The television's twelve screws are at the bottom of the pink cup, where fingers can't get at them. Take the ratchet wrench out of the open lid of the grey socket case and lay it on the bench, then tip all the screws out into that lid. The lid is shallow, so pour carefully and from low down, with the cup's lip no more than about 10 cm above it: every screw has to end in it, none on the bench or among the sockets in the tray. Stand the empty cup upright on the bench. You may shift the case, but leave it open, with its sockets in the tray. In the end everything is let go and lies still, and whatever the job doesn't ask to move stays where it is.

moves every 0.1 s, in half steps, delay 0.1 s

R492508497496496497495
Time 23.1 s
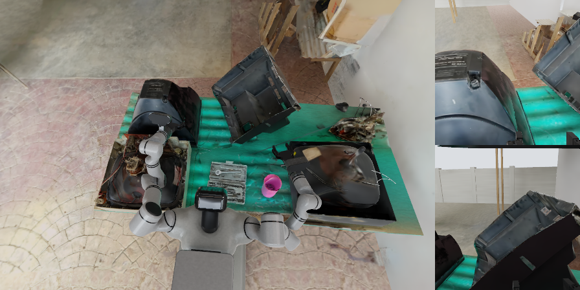C562 R583759386483530594598498519062e578774280 L450758422520559578597498477062e431758339

R482516495493492495495
R465530489486484488500
R454542485480478483500
R450546484477476480500
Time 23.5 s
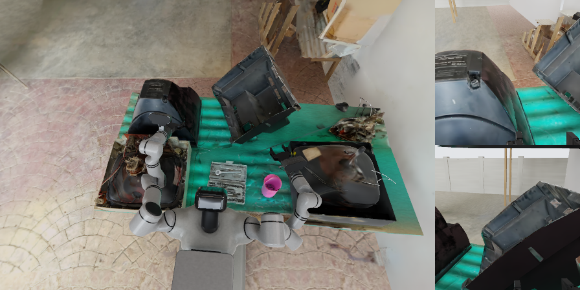C562 R578764384477538590596494527058e581773281 L450758422520559578597498477062e431758339

R448546484477476480500
R450546482477476480500
R448546482477476480500
R450546482477476478500
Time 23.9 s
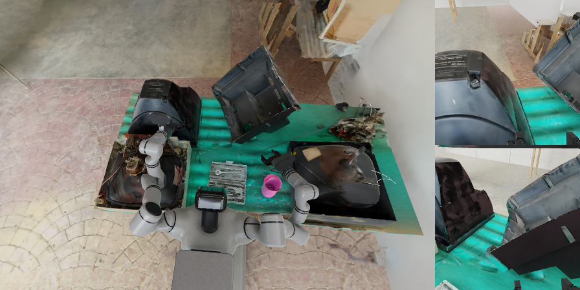C562 R567774381469556577589488544058e587769286 L450758422520559578597498477062e431758339

R448546482477474478500
R448546482477476480500
R450546482477476480500
R448546482477476480500
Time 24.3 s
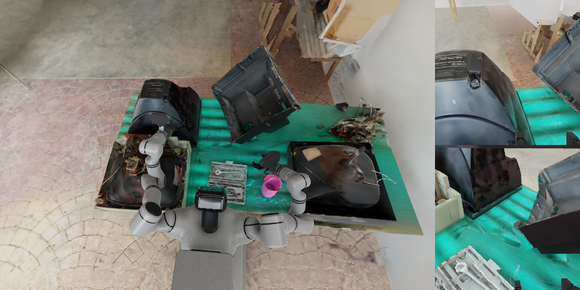C562 R556784377466572560577485562058e590764294 L450758422520559578597498477062e431758339

R448544484477476480500
R469524491488486488500
R471524492488486488500
R460540484480480483500
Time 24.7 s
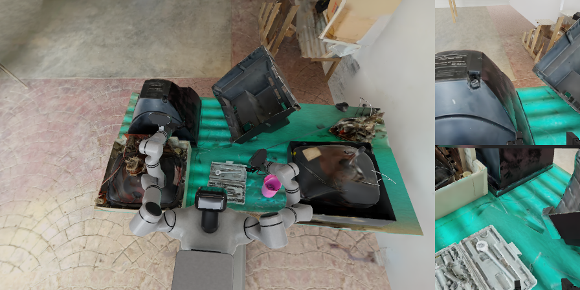C562 R548792374468583545566486574058e590761305 L450758422520559578597498477062e431758339

R467524489488484488500
R465524491487486490500
R456540485480482485500e480476552
R463526488487484490500e490476539
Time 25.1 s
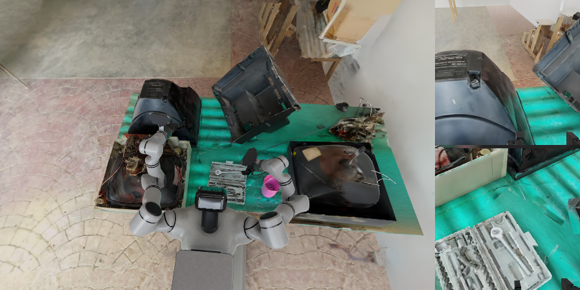C562 R541799371472591531556490582058e587758313 L450758422520559578597498477062e431758339

R473518494489486490500
R473526492486486488500
R463526490488484488500
R477514494493490493500
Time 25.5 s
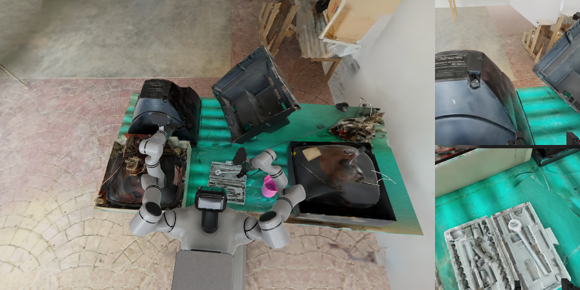C562 R534804369476595519546494588058e583754321 L450758422520559578597498477062e431758339

R483512493493492495500
R485514494493492495500e491484519
R481514493493492495500e491484519
R486508498495494495500
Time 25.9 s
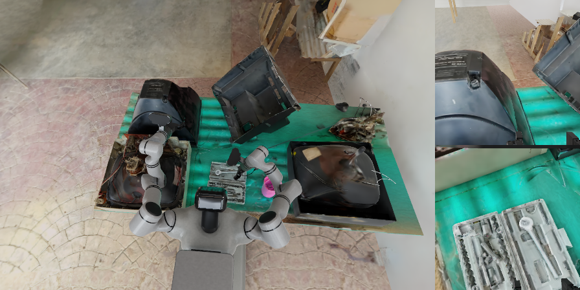C562 R530808367480597512541497591058e579752325 L450758422520559578597498477062e431758339

R488508498497496495500
R487508494497496495500
R487510494495494495500
R486510496494494497500
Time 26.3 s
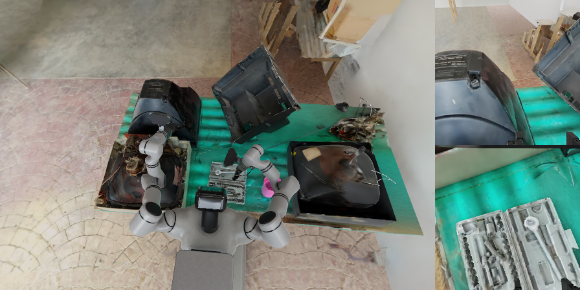C562 R528809366483598509538499593058e577751327 L450758422520559578597498477062e431758339

R490506497
R494502499
hold
hold
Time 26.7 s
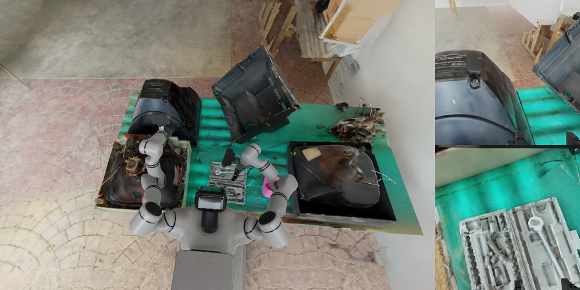C562 R527810366484598506536500593058e575751329 L450758422520559578597498477062e431758339

hold
R489508506
R480518513
R464530523
R453540529500502500500
R455536528
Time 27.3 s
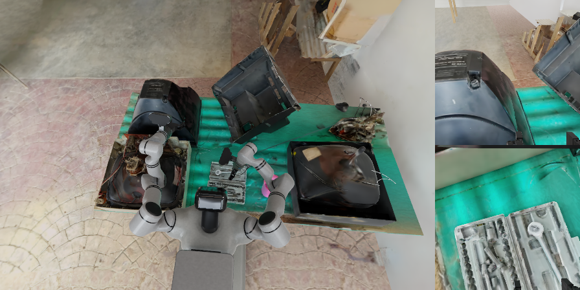C562 R522815370484598506536500593058e571751330 L450758422520559578597498477062e431758339

R455536528
R453542531502502502500
R451542529
R451542527
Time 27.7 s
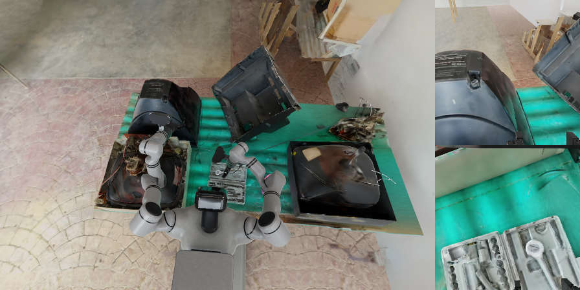C562 R514823376483598507538500593058e562752332 L450758422520559578597498477062e431758339

R449544531
R456538526500500500500
R467538517
R476544513502502502500
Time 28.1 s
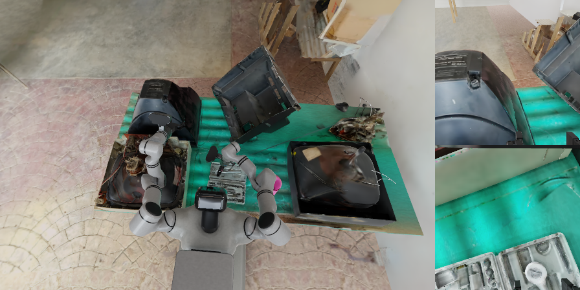C562 R506832381483598507538500592058e553751334 L450758422520559578597498477062e431758339

R487546504e486502500
R494542499e492500499
R498528500
R498518502
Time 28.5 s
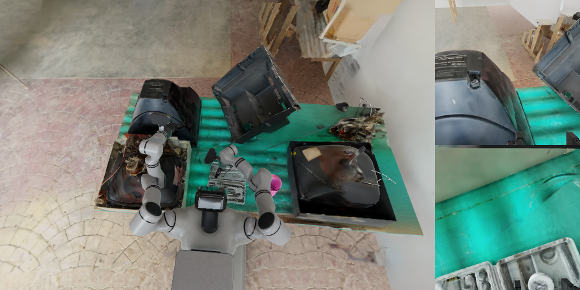C562 R504841382483598508539500592058e549751334 L450758422520559578597498477062e431758339

R496508499500500500462
R498502500500500500462
R498500500500500500474
R500500500500500500487
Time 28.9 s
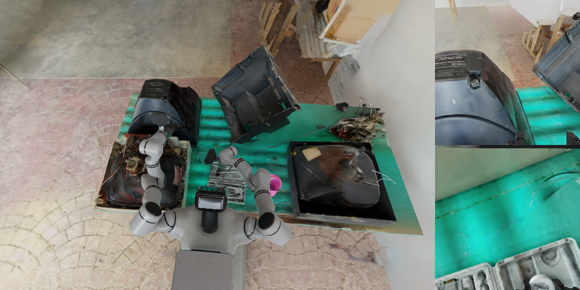C562 R504842382483598508539500592034e549751334 L450758422520559578597498477062e431758339

R500500500500500500487
R500500500500500500487
R500460500
R500420500
R503440505
R507480505
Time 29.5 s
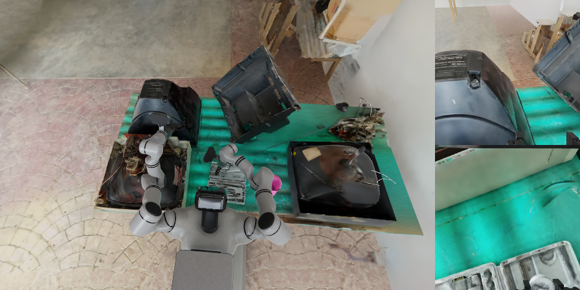C562 R503834382482598508539500592034e551750335 L450758422520559578597498477062e431758339

hold
hold
hold
R510498487
R518498472
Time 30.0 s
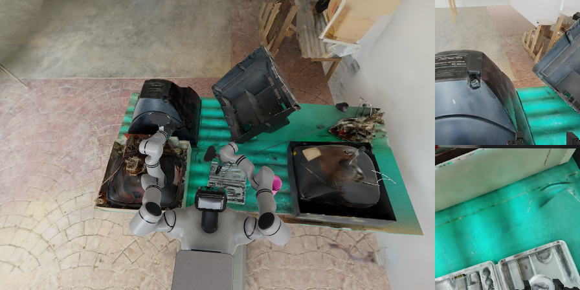C562 R503832382482598508539500592034e552749335 L450758422520559578597498477062e431758339

R533500454
R541500443498504500490
R541502441
R543502442
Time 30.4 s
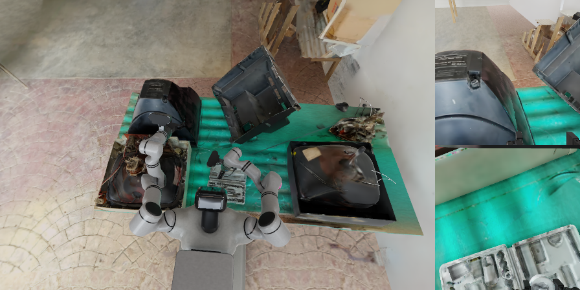C562 R508832372482598508540500592034e561754330 L450758422520559578597498477062e431758339

R543500440e560516466
R546500438500504500490e558514464
R545498440
R547500440
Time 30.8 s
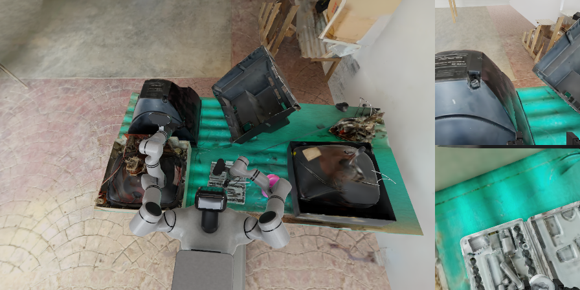C562 R516831360482598508541500591034e573758323 L450758422520559578597498477062e431758339

R547498440498502498490
R551500443
R553500445
R555500445500504498490
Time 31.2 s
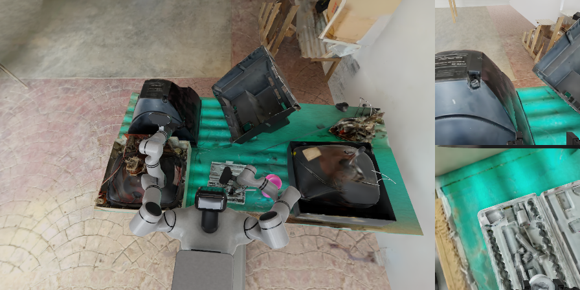C562 R524830348482598508541500591034e582761314 L450758422520559578597498477062e431758339

R560502452
R563506457
R565508459
R564514465
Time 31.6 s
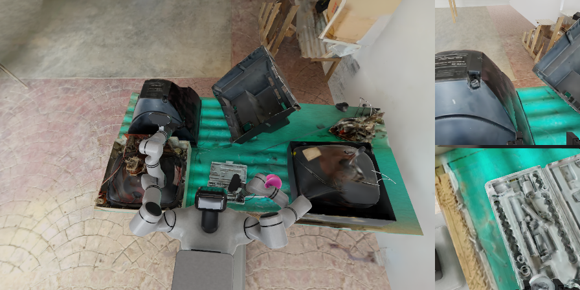C562 R536831339483598508542500591034e592760303 L450758422520559578597498477062e431758339

R569520474500500500490
R568520478
R561532483500498500490
R556544490e512496449
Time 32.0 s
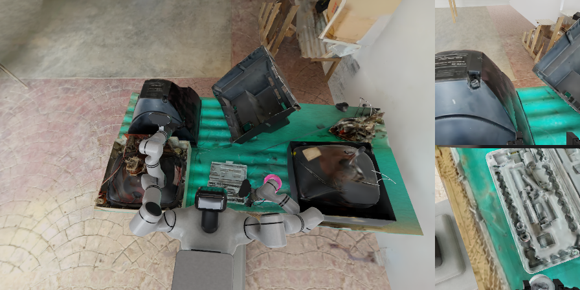C562 R548835334483598508540500592034e599757290 L450758422520559578597498477062e431758339

R537534495e501502466
R516530498500500500490
R502532502
R500524498
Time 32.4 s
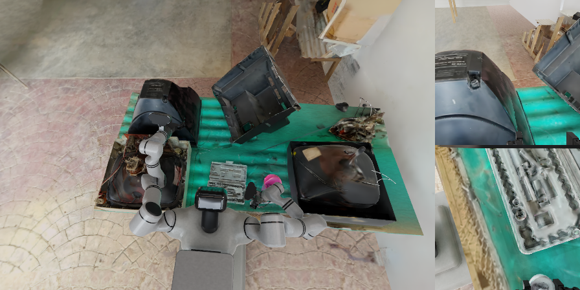C562 R555842333483598508539500592034e600757284 L450758422520559578597498477062e431758339

R498514500
R498514502
R500510500500500500514
R498504500500500502513
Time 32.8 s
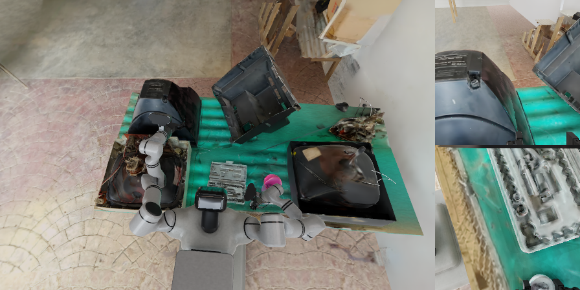C562 R555845333483598508539500592035e599758283 L450758422520559578597498477062e431758339

R498500500500500502510
hold
hold
hold
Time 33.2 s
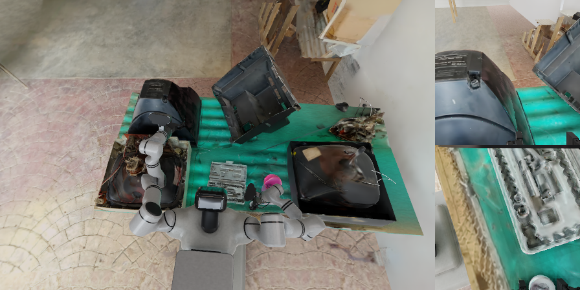C562 R555846332482598507539500592045e600758283 L450758422520559578597498477062e431758339

hold
R500476500
R500450500
R500464502
R502490502
hold
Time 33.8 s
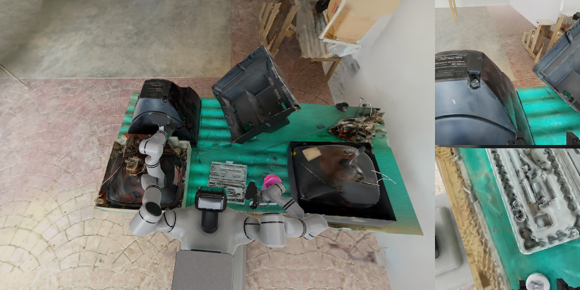C562 R555839333482598508539500592045e601756284 L450758422520559578597498477062e431758339

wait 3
R495492491501502504500
R490482484505504509500
R497464479511512520485
R508452475514518526485
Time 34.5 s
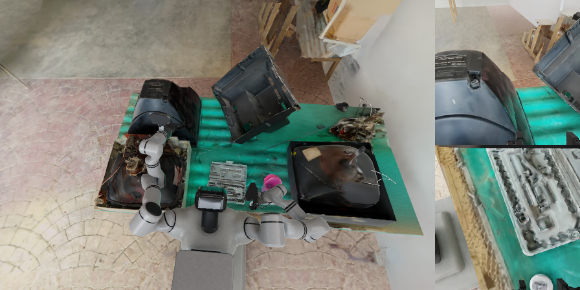C562 R553836331477597511541500591043e602754278 L450758422520559578597498477062e431758339

R530440472514526526489
R538430475514526526500
R543418482517528525500
R543412486517530525500
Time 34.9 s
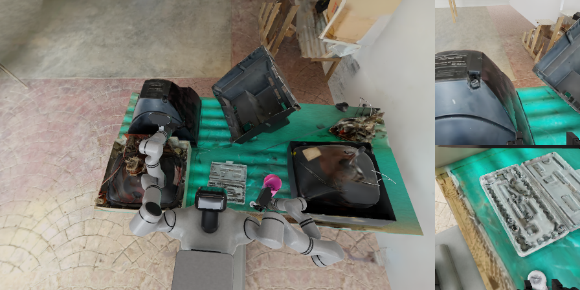C562 R558823328462588527555498584031e603742256 L450758422520559578597498477062e431758339

R540414500515532522500
R541420512515534520500
R536440530515530518500
R531464535512526516500
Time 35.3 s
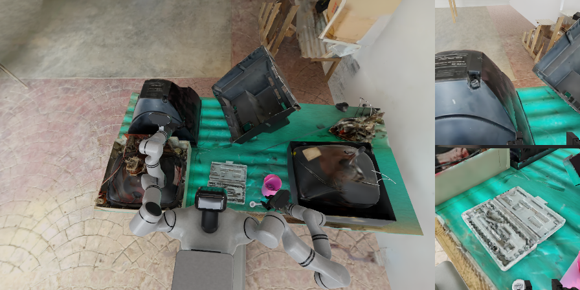C562 R566806330457578546571499570031e598732240 L450758422520559578597498477062e431758339

R523476536513520510500e479526489
R518492531511516508500e481530493
R514504526507512507500
R513506524505510505500
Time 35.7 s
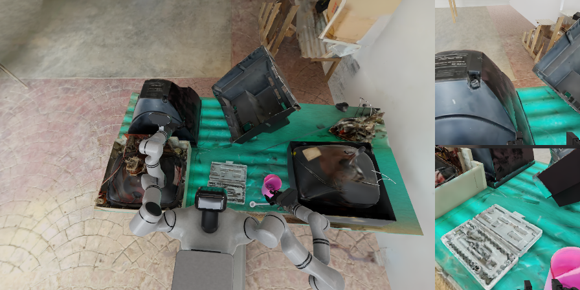C562 R571803336458571557580500560031e594735237 L450758422520559578597498477062e431758339

R507504521506508503500
R506504517506508503500
R508504515504506503500
R508504515504506503500
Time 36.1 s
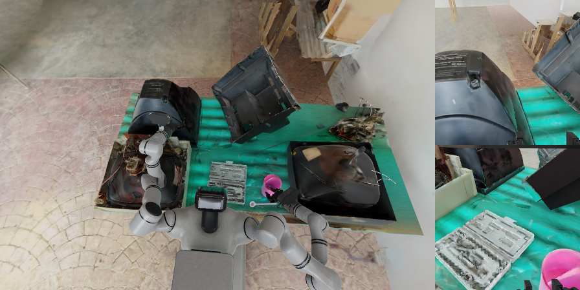C562 R572804340460568561584500555031e593739237 L450758422520559578597498477062e431758339

R508504515504506503500
R506504513504504503500
R503502509
R499500504
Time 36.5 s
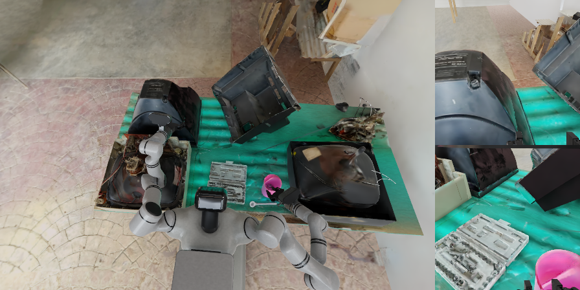C562 R574805342461566564585500552031e592741238 L450758422520559578597498477062e431758339

hold
hold
R494514513506500503500
R491528523511500506500
R483536532513502508500
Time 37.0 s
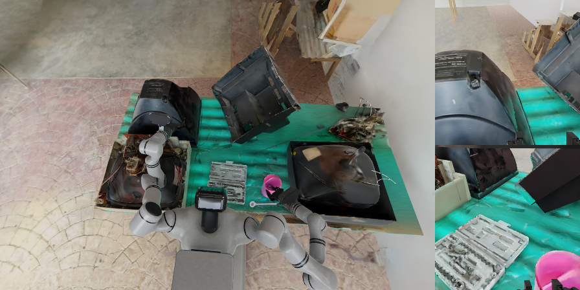C562 R574807343460564565585500552031e591743239 L450758422520559578597498477062e431758339

R479536535511502508500
R482526528507500505500
R489516519506500503500
R495508509504500503470
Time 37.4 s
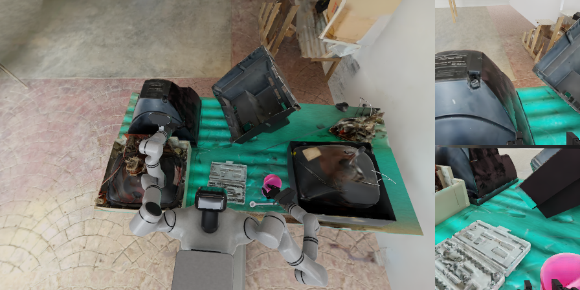C562 R570813349458558569585500552031e588752242 L450758422520559578597498477062e431758339

R497502504502502502470
R500498502500500500481
R500498502500500500495
R500498502500500500495
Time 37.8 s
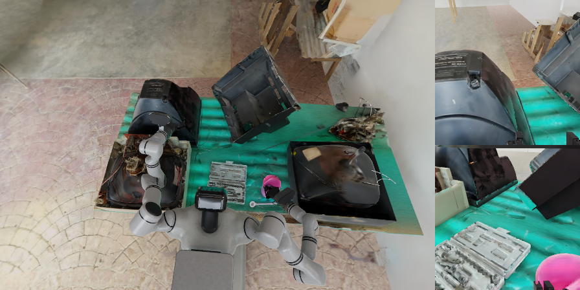C562 R570814349457557570586500552006e587753243 L450758422520559578597498477062e431758339

R500498500500500500495
R500482500
R500464500
R502446500
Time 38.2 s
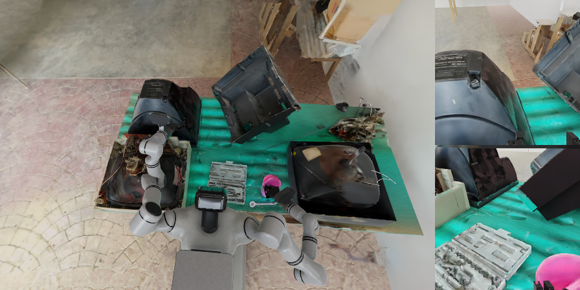C562 R569811350457557570585501552006e588752242 L450758422520559578597498477062e431758339

R504438499
R504462499
R504490499
hold
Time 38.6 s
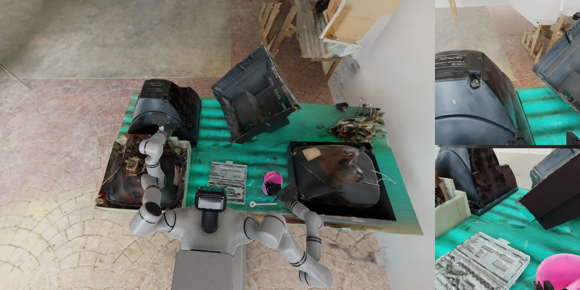C562 R570802350457557570585500552006e591747241 L450758422520559578597498477062e431758339

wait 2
R498500502498502502495
R493496507495504505495
R481488519490510513495
R475482531487514518495
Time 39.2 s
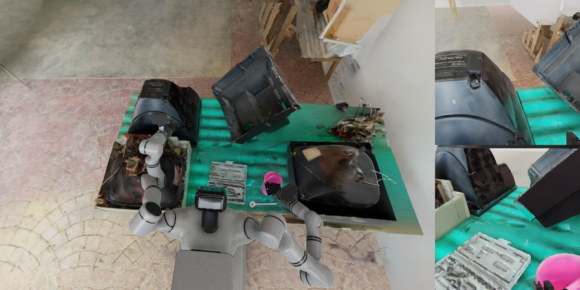C562 R569802351457558570587506549006e592746242 L450758422520559578597498477062e431758339

R470476536487516520495
R468476540485518522495
R464476539484518524495
R466476539485516522495
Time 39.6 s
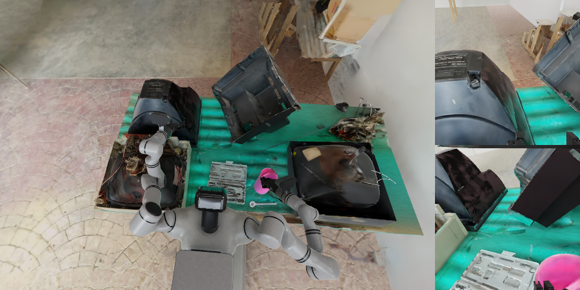C562 R562798358457559568590527534006e598744248 L450758422520559578597498477062e431758339

R464480539485516522495
R464482539485518522495
R462484537484518524495
R460486537484518524495
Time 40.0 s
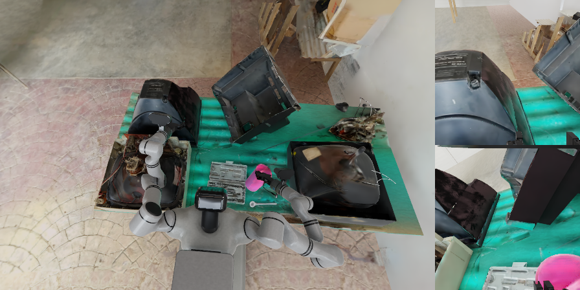C562 R555794365456560567587547515006e603745257 L450758422520559578597498477062e431758339

R457492534484518524495
R455494534484518524495
R455498534484518524495
R453500533484518524495
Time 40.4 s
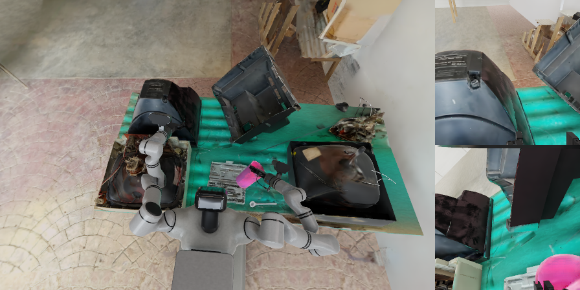C562 R548793372455560566577563495006e604750267 L450758422520559578597498477062e431758339

R451504531484520526495e468552550
R453508531484520524495e463554547
R451512531482520526495
R449514531484520526495
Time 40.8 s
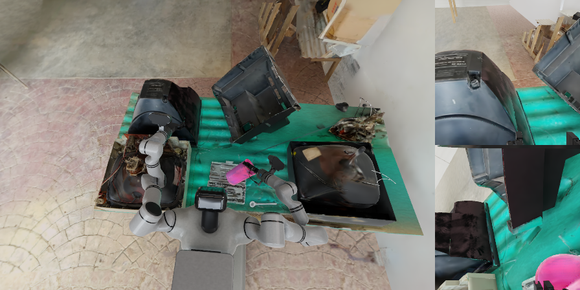C562 R539795378454560565563574475006e598759277 L450758422520559578597498477062e431758339

R447518529484522526495
R447520529482522526495
R446522526482520526495
R446526526482520526495
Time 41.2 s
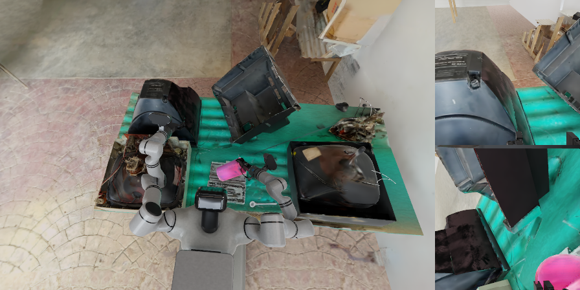C562 R530799384454561565543579456006e589767285 L450758422520559578597498477062e431758339

R446532524482522526495
R448534525482522524495
R450536523482520524495
R457532520487518520495
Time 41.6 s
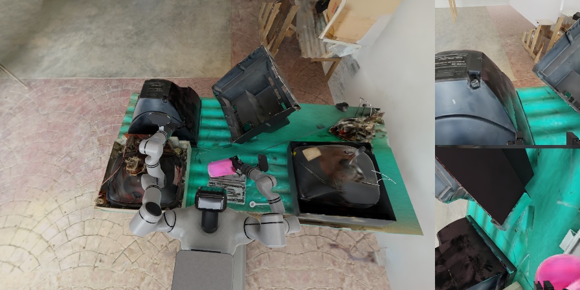C562 R520806389454561564520578440006e578774289 L450758422520559578597498477062e431758339

R465524515489514517495
R472520510492512513495e498498512
R480520509493510509495e512494512
R491516509497506506495
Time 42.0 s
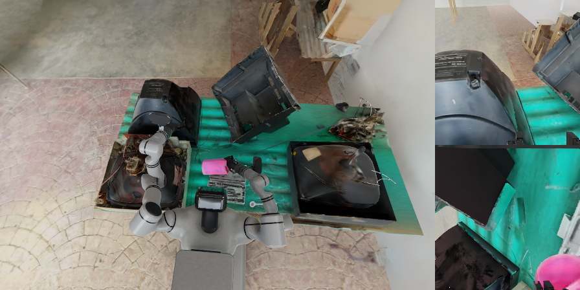C562 R514812391454562564505574433006e572776291 L450758422520559578597498477062e431758339

R493512509497506506495
R489512504495504505495e509496509
R489512504495504505495e514492512
R493508507499504504495
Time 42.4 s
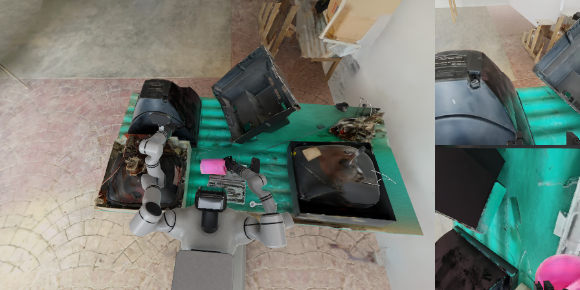C562 R512815392454562564499572430006e572775292 L450758422520559578597498477062e431758339

R493510507497504504495
R493508503e511494510
R496502501e515492508
hold
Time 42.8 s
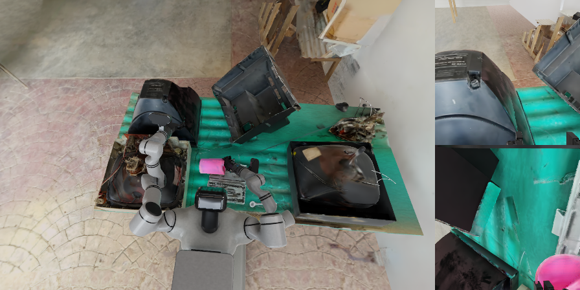C562 R511817393454562564496570429006e574775294 L450758422520559578597498477062e431758339

hold
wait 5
R504506499501502508495
R510510498502502516495
R519520493501500522495
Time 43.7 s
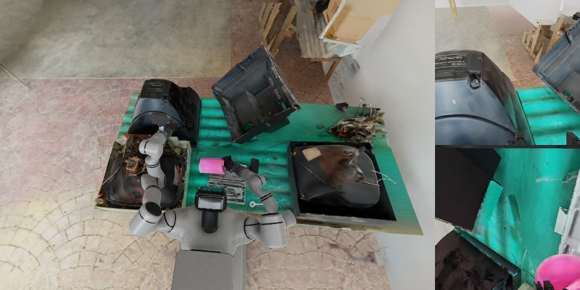C562 R511817394452559565494571430006e576774293 L450758422520559578597498477062e431758339

R523522493502500525495
R525518496502502527495
R525508498502504525495
R522502501501504522495
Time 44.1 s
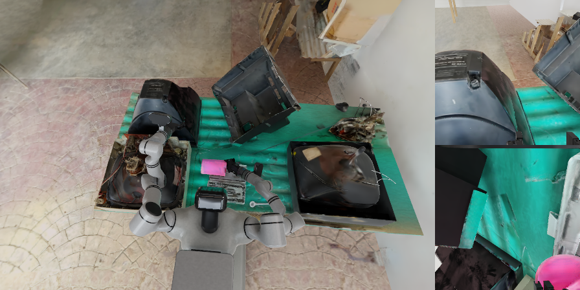C562 R514820392442549565483571432006e583771290 L450758422520559578597498477062e431758339

R516500500499504520495e498504488
R510498498499502518495
R505500495500500516495
R503500496498502516495
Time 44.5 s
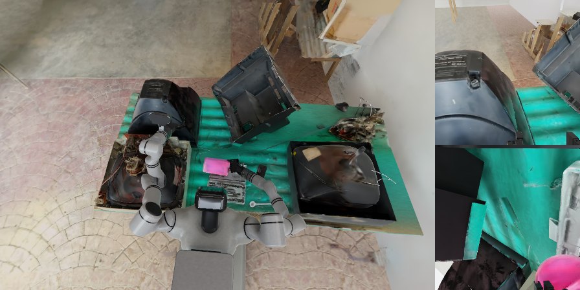C562 R518821393438541567475570433006e583771288 L450758422520559578597498477062e431758339

R501498496500500514495
R501498496500500512495
R503500496498500512495
R501500496500500510495
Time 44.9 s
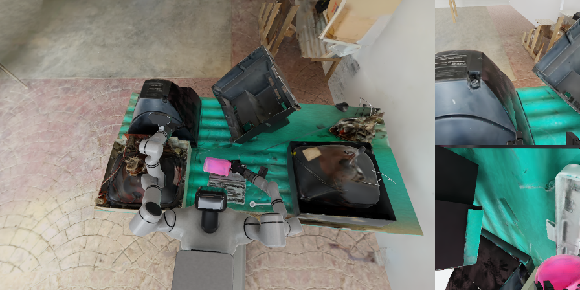C562 R520821392435536567468567433006e580773287 L450758422520559578597498477062e431758339

R502498498501500508495
R498496498500500510495
R502498498502500510495
R498498498502498510495
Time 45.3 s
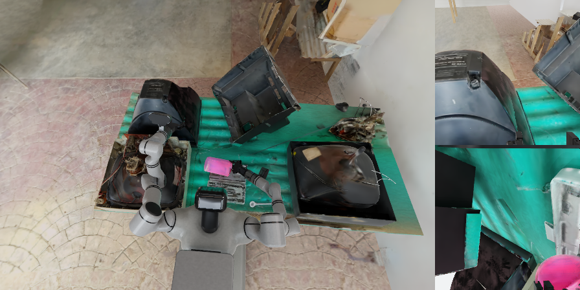C562 R521822392433532567465566433006e578774287 L450758422520559578597498477062e431758339

R498496498500498510495e501498508
R500496500501500508495e503498509
R502498498501500508495
R500498498501498506495
